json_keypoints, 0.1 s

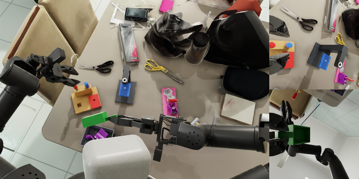R 298 46 314, 13 99 -9, -47 14 87, 16. L 528 247 184, 24 -56 -79, -93 -38 -1, 39. Camera 32 -48 1164, 42 2 -91, 7 -100 1
{"right": {"points": [282.7, -72.7, 324.8, 306.2, 43.5, 298.5, 289.3, 48.4, 330.0]}, "left": {"points": [499.8, 315.1, 279.1, 500.7, 236.1, 184.0, 555.6, 258.6, 184.4]}}

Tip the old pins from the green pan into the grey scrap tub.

{"right": {"points": [280.2, -72.5, 322.4, 300.5, 44.4, 302.1, 291.6, 47.3, 319.8]}, "left": {"points": [499.8, 315.2, 279.3, 500.5, 236.1, 184.2, 556.1, 258.8, 184.6]}}
